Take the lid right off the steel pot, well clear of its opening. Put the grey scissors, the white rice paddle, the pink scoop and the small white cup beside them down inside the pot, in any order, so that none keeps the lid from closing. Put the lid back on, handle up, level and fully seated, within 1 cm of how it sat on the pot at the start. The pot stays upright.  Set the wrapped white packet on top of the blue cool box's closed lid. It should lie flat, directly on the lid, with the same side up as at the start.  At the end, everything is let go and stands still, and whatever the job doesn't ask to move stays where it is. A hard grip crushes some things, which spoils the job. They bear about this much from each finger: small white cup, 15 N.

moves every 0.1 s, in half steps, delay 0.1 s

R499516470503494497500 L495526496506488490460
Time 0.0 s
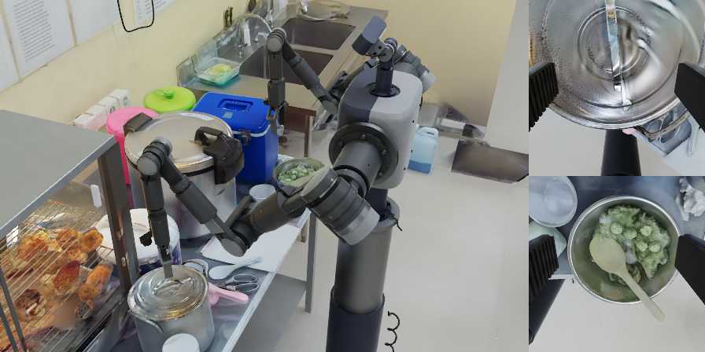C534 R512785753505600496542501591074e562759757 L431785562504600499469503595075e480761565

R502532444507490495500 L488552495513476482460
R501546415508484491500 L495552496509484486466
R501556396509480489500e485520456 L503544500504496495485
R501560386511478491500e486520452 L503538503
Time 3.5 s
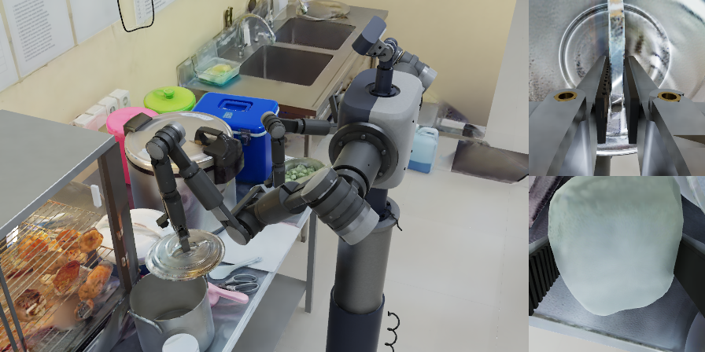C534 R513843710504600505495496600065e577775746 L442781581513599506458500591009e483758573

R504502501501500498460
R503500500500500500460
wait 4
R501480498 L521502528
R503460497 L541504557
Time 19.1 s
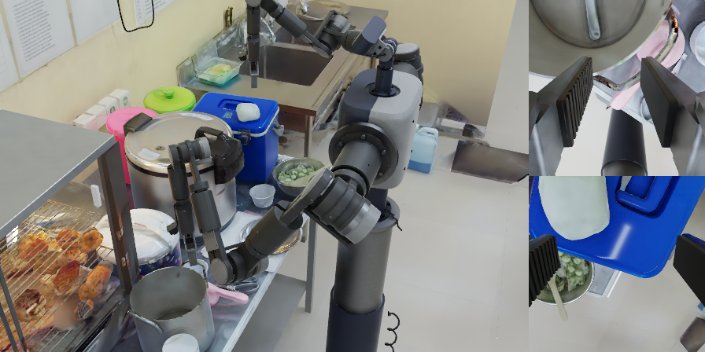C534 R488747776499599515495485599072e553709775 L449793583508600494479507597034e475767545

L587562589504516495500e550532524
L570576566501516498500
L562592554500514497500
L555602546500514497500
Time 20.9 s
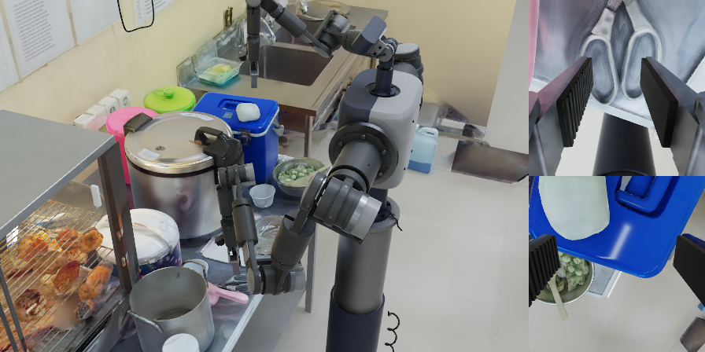C534 R488747776499599515495485599072e553709775 L477831612510599496501504600034e496782548

L531550497
L525550495498498499500
L515544494
L509538495
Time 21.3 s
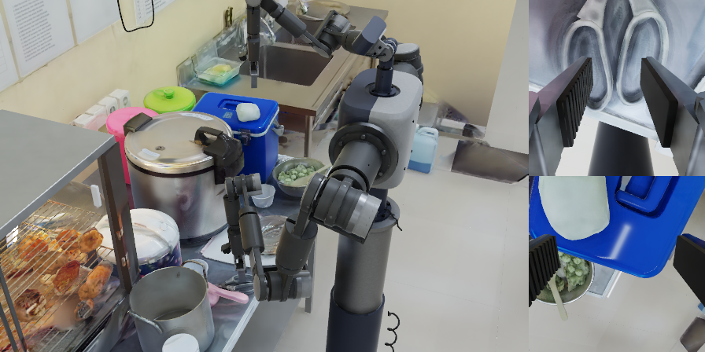C534 R488747776499599515495485599072e553709775 L482841611510599496499504600034e500784545

L505532497
L504528495
L503516497500500500467
L503504497500500500467
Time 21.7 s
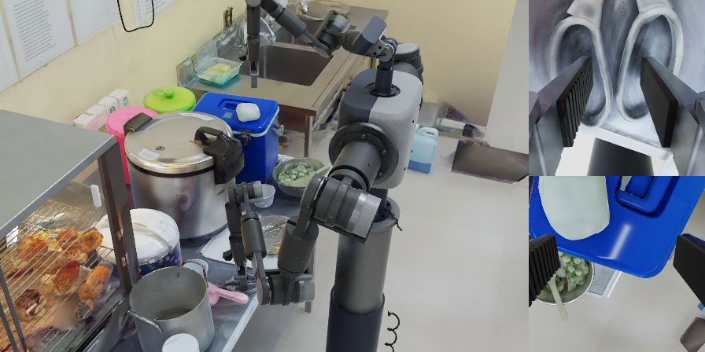C534 R488747776499599515495485599072e553709775 L482846611510599495499505600022e501785543

L501500498498500499478
L500502500500500500480
L500500500500500500480
L501500498500500500481
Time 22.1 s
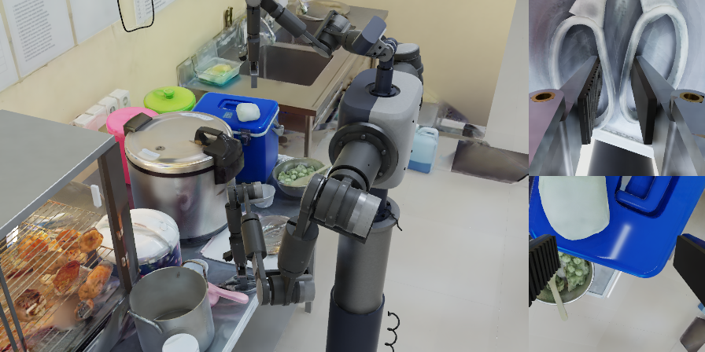C534 R488747776499599515495485599072e553709775 L482846611510599496499505600021e501785544

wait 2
L505482504
L511462509
L511434512
L510412513501498498490
L492396506502490501490
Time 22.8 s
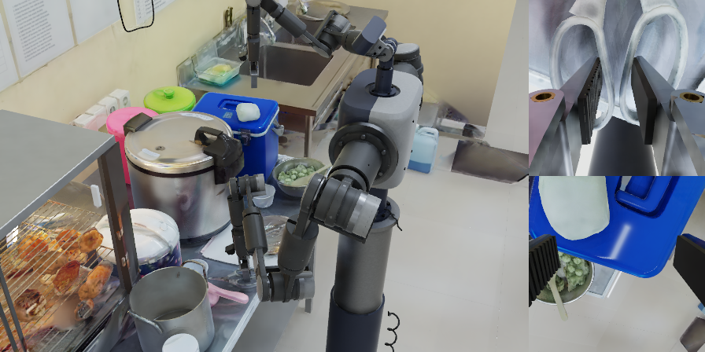C534 R488747776499599515495485599072e553709775 L485834611511599494499506600021e500784548

L474386497502486501490
L468384494502486501490
L465384495502484501490
L456392481502484501490e478460557
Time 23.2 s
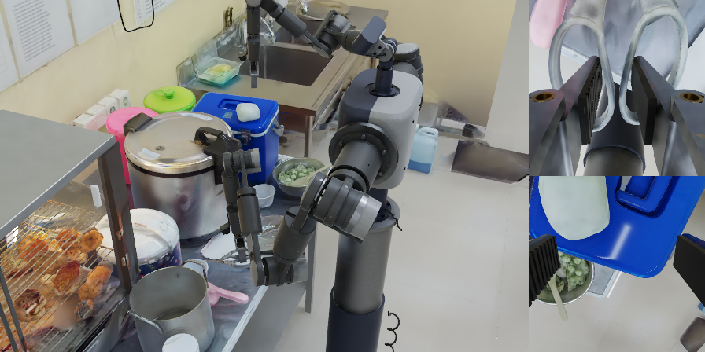C534 R488747776499599515495485599072e553709775 L481813609511599494489507599021e497779557

L445400472500482503490e507462576
L434428460502472501490e485468540
L419454448502464501490
L410484433499466502490e436484452
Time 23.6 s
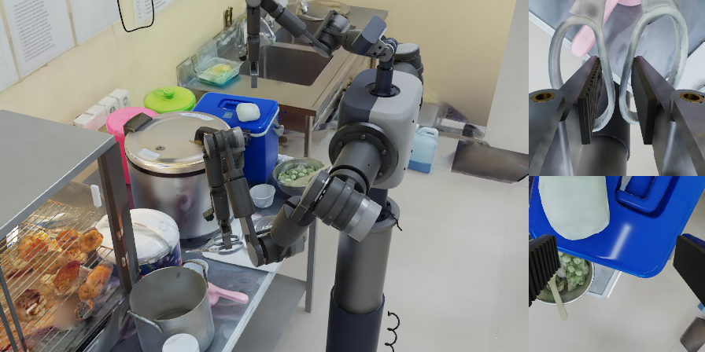C534 R488747776499599515495485599072e553709775 L466795599511599496469508595021e493772565

L405504426496468502490e434490429
L403514419495470503490
L403516419495468503490
L415512427496472502490
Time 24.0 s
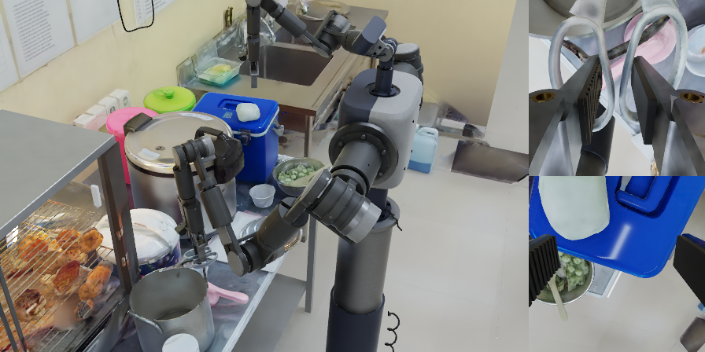C534 R488747776499599515495485599072e553709775 L447797584511599495448510585021e482770554

L425510434496476502490
L442508451499482502490
L459506465499486502490
L480502481499492502490
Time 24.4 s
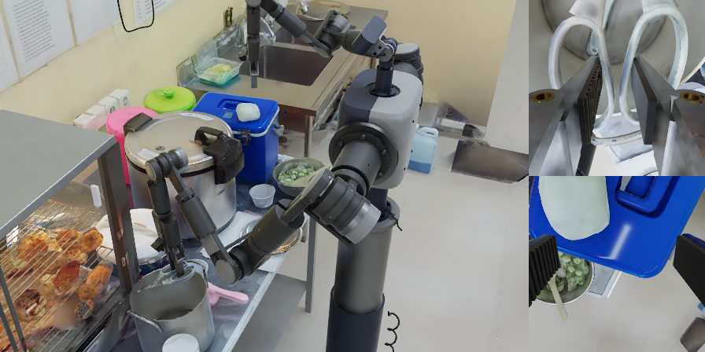C534 R488747776499599515495485599072e553709775 L435799574511599495437511577021e477768547

L495500493
hold
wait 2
L501528498
L504556498
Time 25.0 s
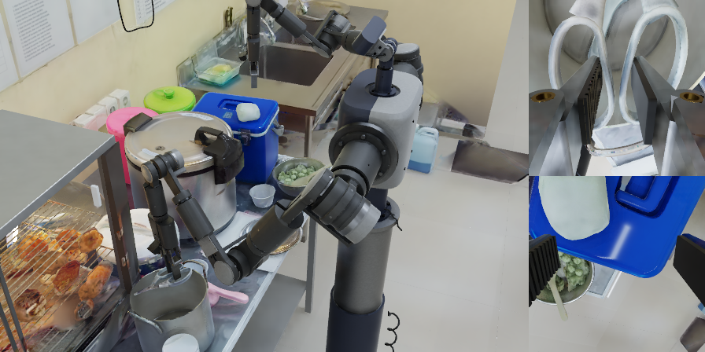C534 R488747776499599515495485599072e553709775 L434800573511599496436510576021e477768545

L512584495
L514600493
L516608493
L518608491
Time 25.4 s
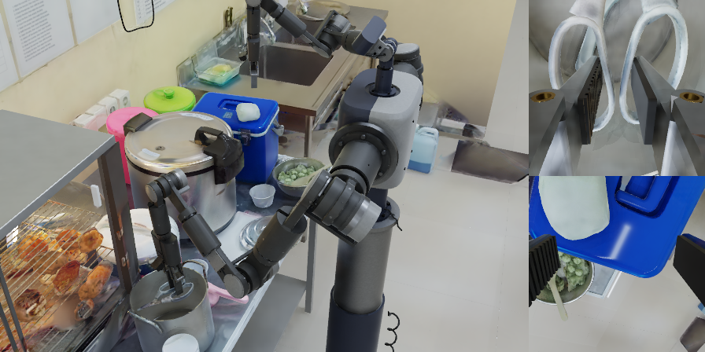C534 R488747776499599515495485599072e553709775 L435820572510599496435509576021e484776539

L516594490
L513580490
L511558493e528516495
L509542495e521512500
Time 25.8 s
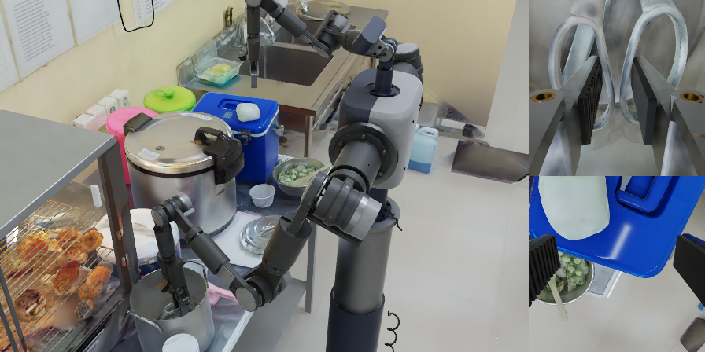C534 R488747776499599515495485599072e553709775 L437837570510599495436510576021e491781534

L510534501
L505530497
L504518498500500500514
L501506498500500500514
